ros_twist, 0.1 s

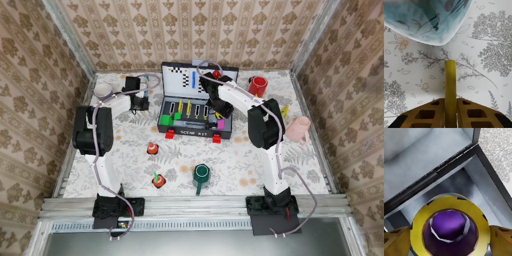R 427 -127 68, 26 -21 -94, -65 -76 -1, 65. L 477 253 52, 53 -3 -84, -6 -100 0, 7. Camera -159 8 901, 51 0 -86, -1 -100 -1

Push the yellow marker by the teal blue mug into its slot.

right_twist: {linear: {x: 0.006, y: 0.000, z: -0.028}, angular: {x: 0.00, y: 0.00, z: 0.00}}
right_gripper: {position: 0.055}
left_twist: {linear: {x: 0.000, y: 0.000, z: 0.000}, angular: {x: 0.00, y: 0.00, z: 0.00}}
left_gripper: {position: 0.000}
